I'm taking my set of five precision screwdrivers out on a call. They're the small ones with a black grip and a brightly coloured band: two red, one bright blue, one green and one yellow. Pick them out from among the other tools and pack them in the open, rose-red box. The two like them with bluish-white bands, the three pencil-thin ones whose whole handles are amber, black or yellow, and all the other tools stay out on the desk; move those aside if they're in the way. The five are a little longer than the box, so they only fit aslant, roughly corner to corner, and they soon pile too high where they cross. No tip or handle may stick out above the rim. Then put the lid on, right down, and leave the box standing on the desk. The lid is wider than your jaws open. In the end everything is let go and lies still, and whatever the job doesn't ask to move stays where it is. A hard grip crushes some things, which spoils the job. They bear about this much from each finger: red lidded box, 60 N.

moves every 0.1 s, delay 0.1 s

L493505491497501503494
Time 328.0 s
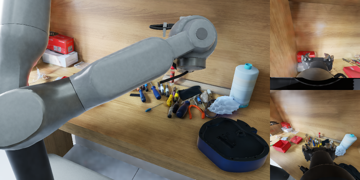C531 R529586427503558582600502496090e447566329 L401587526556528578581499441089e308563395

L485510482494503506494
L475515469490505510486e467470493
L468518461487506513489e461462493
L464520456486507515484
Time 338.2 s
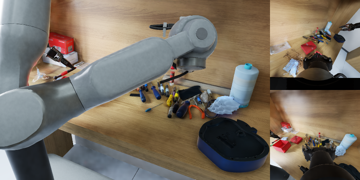C531 R529586427503558582600502496090e447566329 L439605462574567500526471408008e297545480

L506502494504506502493e515500515
L504501498502503501493e509500509
Le504501503
hold
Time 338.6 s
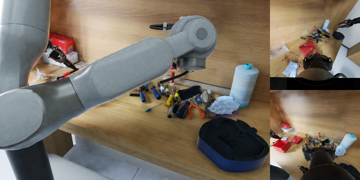C531 R529586427503558582600502496090e447566329 L441605460573568498521476405008e302545485

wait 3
L500511499
L500521499
L497529496
L495531495e504500504
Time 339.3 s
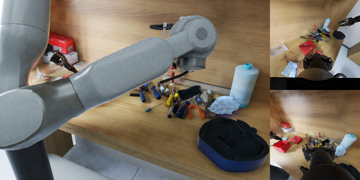C531 R529586427503558582600502496090e447566329 L441610460573568498521476405008e302546485

L493531493e504499505
L493530494
L496525495499500505493
L497521496497499508493
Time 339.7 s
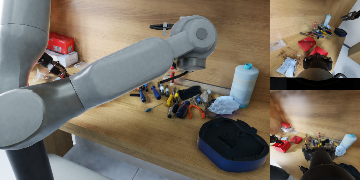C531 R529586427503558582600502496090e447566329 L439622458572569498521476405008e304547486

L501514499497499508493
L501513502497499509493e520504512
L502512502497499510493e523502516
L501512502498500510493
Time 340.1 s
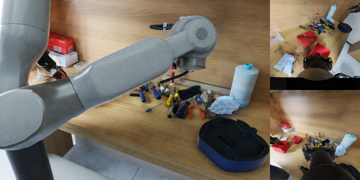C531 R529586427503558582600502496090e447566329 L439628457562578495526474407008e310550488

L501511501498500509493
L501511501498499508493e522498515
L499511502499499505514e518491518
L496510502500500503514
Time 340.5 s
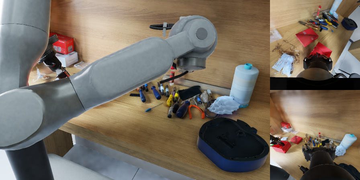C531 R529586427503558582600502496090e447566329 L440631457554584493529473408008e318551492

L494508502500500502511
L498503501e502496504
L498502501e502497504
L498501501
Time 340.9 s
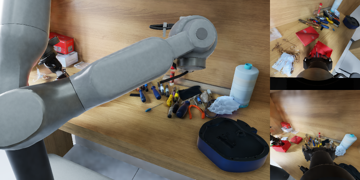C531 R529586427503558582600502496090e447566329 L439633457553585493530474408020e320549495

hold
hold
L493489501
L487477501
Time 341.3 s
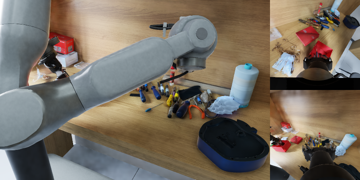C531 R529586427503558582600502496090e447566329 L438633457552585493530474408020e319547495

L489455501500500490500e470467507
L493439500500500481500e456457501
L467458500501497487500
L446480499501494495500
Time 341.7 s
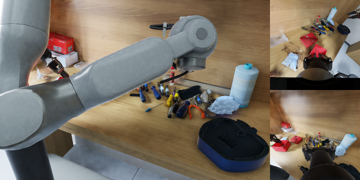C531 R529586427503558582600502496090e447566329 L432616460564577495528471409020e305535495

L434495499501492501505
L436496500501492501505
L436497500500492501505
L435499501500492502500
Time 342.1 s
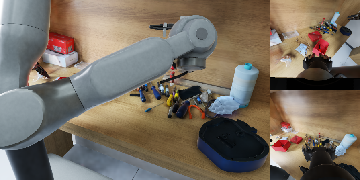C531 R529586427503558582600502496090e447566329 L407614462565576504538473411024e284516482

L438498502501492502500
L442498502501492502500
L456499501500494501500
L469500500500496501500
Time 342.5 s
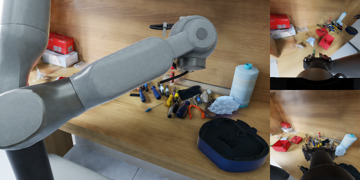C531 R529586427503558582600502496090e447566329 L383613464562578512548475416026e272496469

L485500500
L496500499
L502499499
L502499499
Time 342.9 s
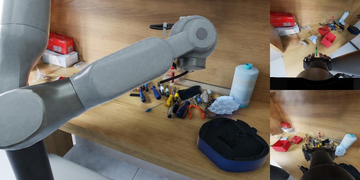C531 R529586427503558582600502496090e447566329 L377613464561578514550476417026e271491466

L502499499
L502499499
L502499500
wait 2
L506508501500500503500
L511516503499501507500
L520526505498501511500
L524534509499501515500
L526535508499501512500
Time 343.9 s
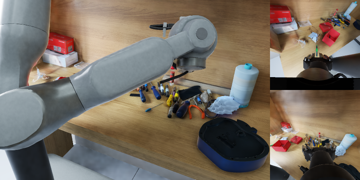C531 R529586427503558582600502496090e447566329 L381622464550586512553481417026e275503473

L523533509499501509500
L514527508500500505500
L511520508
L502512504
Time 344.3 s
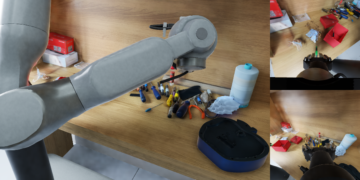C531 R529586427503558582600502496090e447566329 L390634466541591510554485417026e286521484

L500505502
L499501502
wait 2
L499500501500500501492
L499500501500500501492
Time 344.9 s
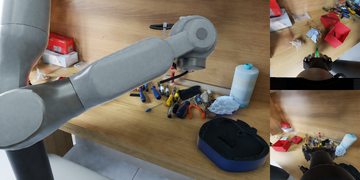C531 R529586427503558582600502496090e447566329 L390636467540591511554486417025e287523485

L500499501500500500485
L501499500500500500487
L500500500500500500489
L500500500500500500491
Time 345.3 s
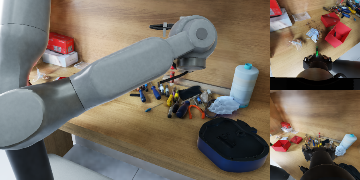C531 R529586427503558582600502496090e447566329 L390636467540591511554486417013e287523485

L500500500500500500495
L500500500500500500495
L501486500500500500495
L502472500
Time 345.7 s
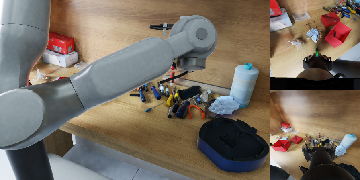C531 R529586427503558582600502496090e447566329 L390635467540591511554486417013e287523485

L514454499
L524444497
L545450495501503493490
L558462492502505488490
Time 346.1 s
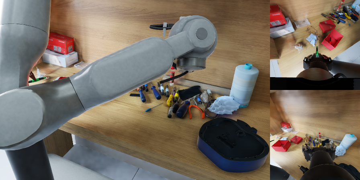C531 R529586427503558582600502496090e447566329 L396618467540591511554486417013e287520486

L563478491502505486490
L566485492502505484490
L563491494502505484490
L559493494502505486490
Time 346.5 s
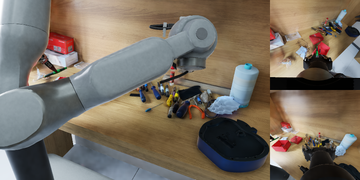C531 R529586427503558582600502496090e447566329 L422608463559580510544478413013e298530492

L544495495501504490490
L531497497501502493490
L514500500501501496490
L504501500
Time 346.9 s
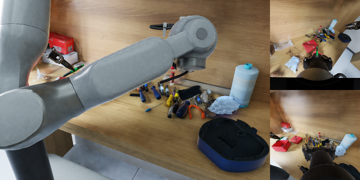C531 R529586427503558582600502496090e447566329 L438606462570571508536474410013e307538495

L499502501
hold
hold
L499512500
L499522499
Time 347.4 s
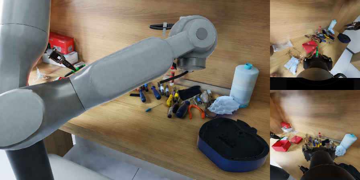C531 R529586427503558582600502496090e447566329 L439606462571570508536474410013e308538495

L497530496
L497531494
L496531493499499502490
L496530494499499503490
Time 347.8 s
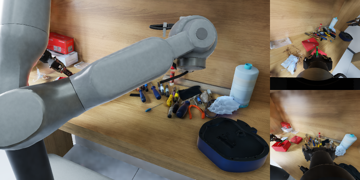C531 R529586427503558582600502496090e447566329 L439617461571570508536474410013e309541494

L498521496497500506490
L499513499495500508490
L503506503496499508490
L502507503496499509490
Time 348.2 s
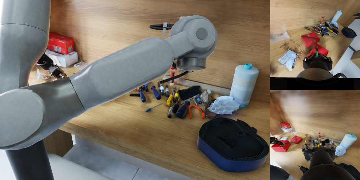C531 R529586427503558582600502496090e447566329 L437625459564577504539473412013e313544494

L502506501496500509490
L503506503496500508490
L503509503497500506490
L502512503499500503490
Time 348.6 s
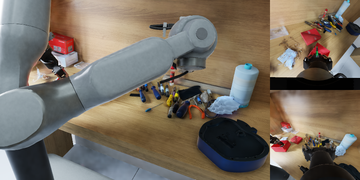C531 R529586427503558582600502496090e447566329 L438628458554584499542472414013e318546496

L499510503500499502514
L499504500500500501508e505495506
L498503500500500501505e504495506
hold
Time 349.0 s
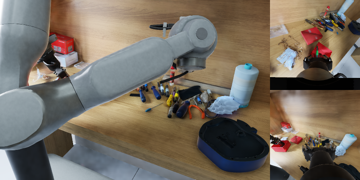C531 R529586427503558582600502496090e447566329 L438631459552586499544473414021e321546497

hold
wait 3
L496486499
L491472498
L487453496
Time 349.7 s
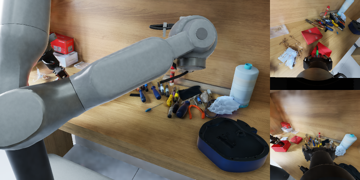C531 R529586427503558582600502496090e447566329 L436628459551586499544473414020e320544498

L484443494
L488450495
L492463496e491478508
L495481498e496485507
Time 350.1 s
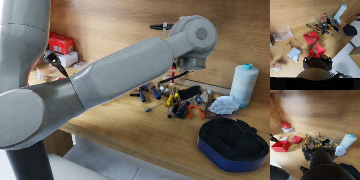C531 R529586427503558582600502496090e447566329 L430610458551586499544473414020e314537499

L498493499
hold
hold
L501499500499499499500e499500499
